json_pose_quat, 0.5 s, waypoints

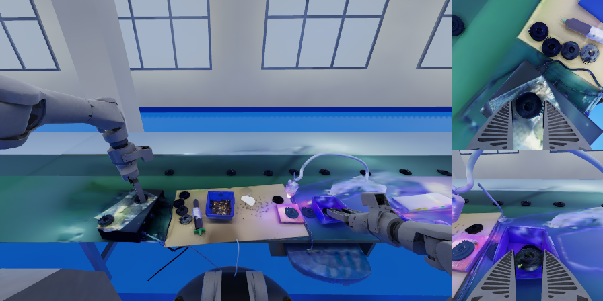R 285 -411 52, 82 9 -56, 10 -99 -1, 54. L 348 389 82, 4 -6 -100, -79 -61 0, 61. Base. Camera -243 25 602, 89 0 -46, 0 -100 0
{"right": {"position": [0.285, -0.411, 0.052], "rotation": [0.027, -0.882, -0.044, -0.468], "gripper": 0.054}, "left": {"position": [0.348, 0.389, 0.082], "rotation": [0.018, 0.896, -0.442, 0.031], "gripper": 0.061}, "base": [0.000, 0.000, 0.000]}

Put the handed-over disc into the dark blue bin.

{"right": {"position": [0.303, -0.413, 0.038], "rotation": [0.026, -0.882, -0.043, -0.469], "gripper": 0.070}, "left": {"position": [0.349, 0.390, 0.076], "rotation": [0.016, 0.897, -0.442, 0.032], "gripper": 0.030}}
